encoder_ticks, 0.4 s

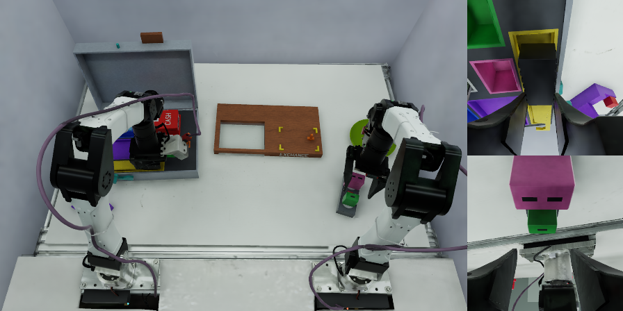R joints -11 102 71 -73 -2 7, 220 -337 106, -25 8 -97, -31 -95 0, 61. L joints -10 109 76 -63 0 76, 314 287 76, -11 3 -99, -99 -6 11, 30. Camera -166 6 976, 49 0 -87, 1 -100 0
1926,3204,2850,1219,2024,2131,61,1933,3291,2917,1326,2046,2916,30

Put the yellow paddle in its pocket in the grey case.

1926,3204,2850,1219,2024,2131,62,1932,3298,2904,1356,2045,2917,16
